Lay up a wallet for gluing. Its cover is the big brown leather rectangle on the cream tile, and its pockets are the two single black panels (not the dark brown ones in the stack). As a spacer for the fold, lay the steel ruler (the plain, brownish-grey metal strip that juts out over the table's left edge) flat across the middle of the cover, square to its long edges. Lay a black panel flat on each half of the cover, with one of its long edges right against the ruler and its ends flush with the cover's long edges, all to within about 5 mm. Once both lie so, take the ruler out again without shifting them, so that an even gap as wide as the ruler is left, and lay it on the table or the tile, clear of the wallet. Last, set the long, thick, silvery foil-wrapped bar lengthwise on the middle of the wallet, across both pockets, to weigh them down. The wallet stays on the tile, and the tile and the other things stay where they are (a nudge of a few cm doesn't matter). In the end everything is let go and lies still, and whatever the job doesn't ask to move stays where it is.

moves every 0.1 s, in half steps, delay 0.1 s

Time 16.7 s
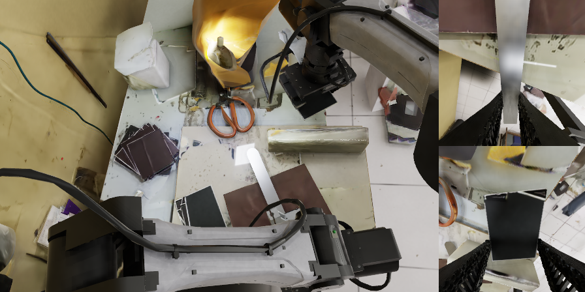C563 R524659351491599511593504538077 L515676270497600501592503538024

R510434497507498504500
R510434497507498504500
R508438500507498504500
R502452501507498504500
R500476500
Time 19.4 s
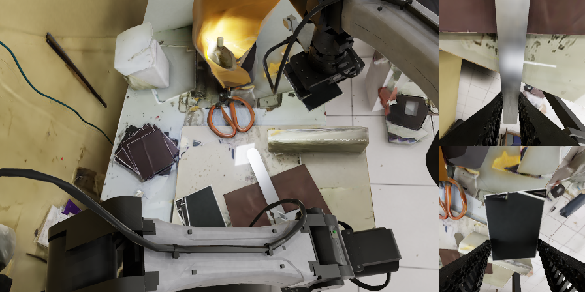C563 R526650351490598514592504539077 L515676270497600501592503538024

L500498500500500500517
hold
hold
hold
hold
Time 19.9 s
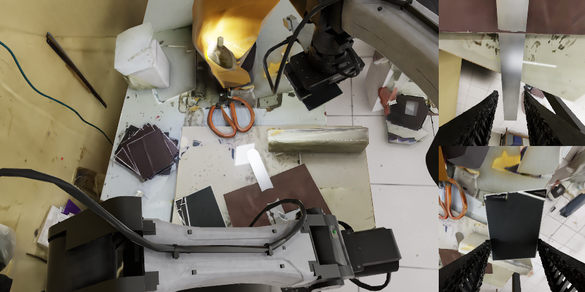C563 R526650351490598514592504539077 L515676270497600501592503538042

hold
L500496500
L500494500
L500478500
L500464500
L481436512500498500506
L463410524501498498506
R494500475 L423412551501496496514
R491500450 L391426573501496496511
R485496409502504501500 L359456585501498502517
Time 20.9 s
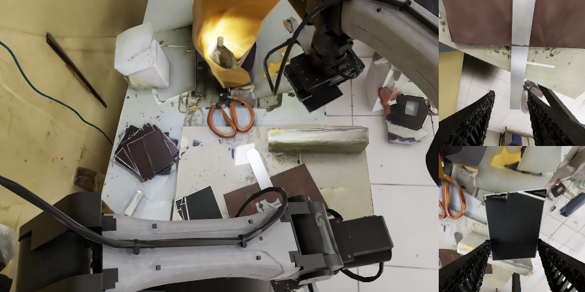C563 R526653349491599511592504538077 L509667274498600501591501541055

R467464385512506505500 L354474582499502504512
R455444374517508509500 L360478576499506502517
R455450374519508507500 L364474575500508500512
R462462382519512507500 L370476573500510500516
R470470382518516505500 L374482568500512500511
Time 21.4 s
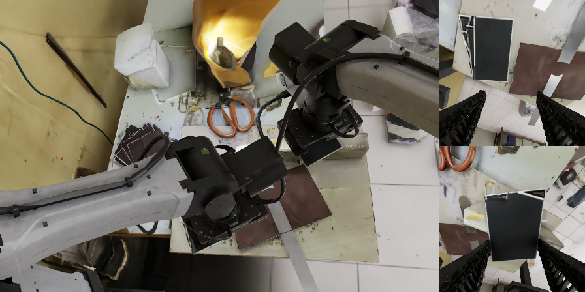C563 R521654321493599507592504539077 L480662292497600501587502549082

R472472381516518505500 L405508546500514500508
R472472381516518505500 L437528526498516501500
R481496416516516505500 L475532508499518498500
R489520451514516506500 L500524513505514494500
R498534494514514506500 L509512516506510492500
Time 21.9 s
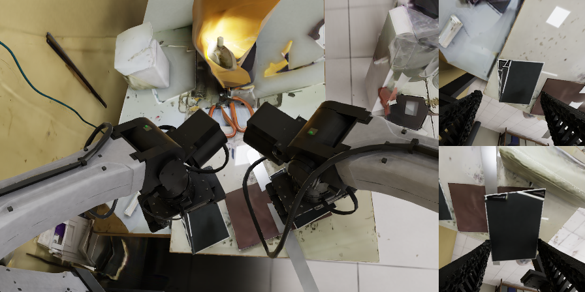C563 R516656294494599509593502537077 L464666299495600499589505546092

R500532519514510506500 L509506514504506493500
R494516529515506508500 L508502512503504495500
R496510526514504506500 L505502509503504495500
R500506521511504503500 L505502509
R505504515508504500500 L505502509
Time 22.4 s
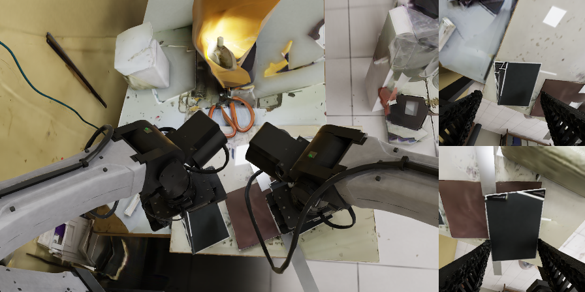C563 R515661295492599512594504534077 L465666300496600500589503545092

R507500515508504500500 L504502507
R508500512508504498500 L503502503
R510500512508504498500
R512500511506504498500
R509498510506504498500
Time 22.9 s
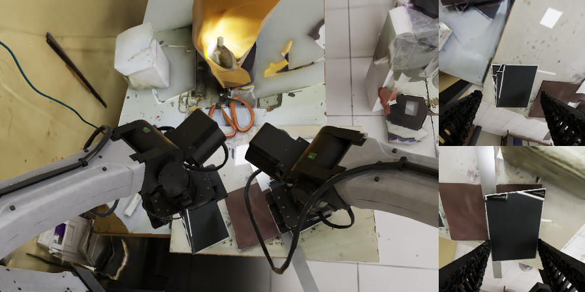C563 R515662295491599514594503534077 L465667301497600502590502543092

R506496506
R502494506
R501494502
R498494501
R498494501
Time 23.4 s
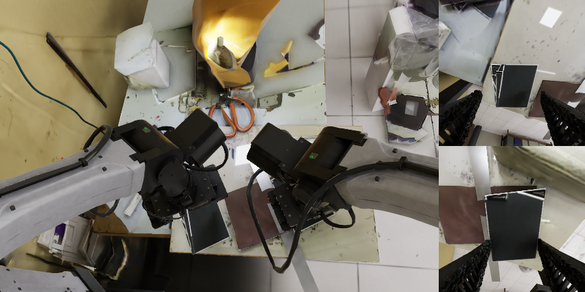C563 R516662296493599516594501533077 L465667301498600501590501543092

R498494501
R498494501
R498494501
R499494498
R500494500
R500496500
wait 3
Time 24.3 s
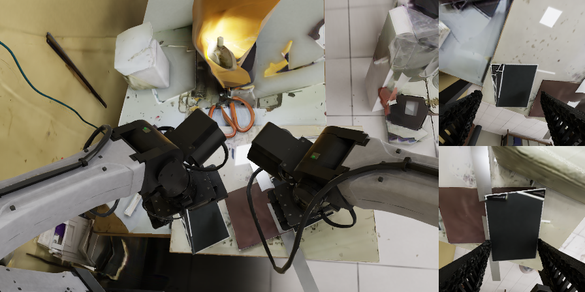C563 R516661297492598516594502533077 L465667301498600501590501543092

R501510502 L499504504
R500520506502500501500 L501508510
R499526509 L501520510
R497530511505498503500 L503530510
R494528514505498503500 L504536507
R494528514505498503500 L505534509
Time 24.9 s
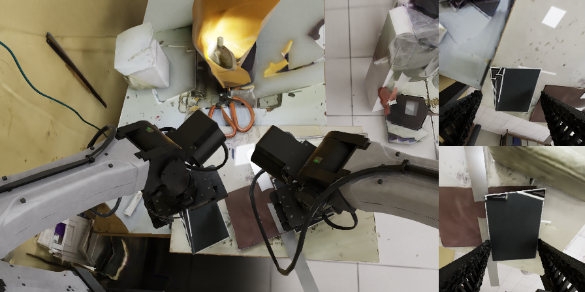C563 R516664297491598517595503532077 L465670301497600500590503544092

R496524514 L507530510
R497522511 L507524510
R499520509 L507516508
R497518505 L506512506
R499518502501496496500 L506512506
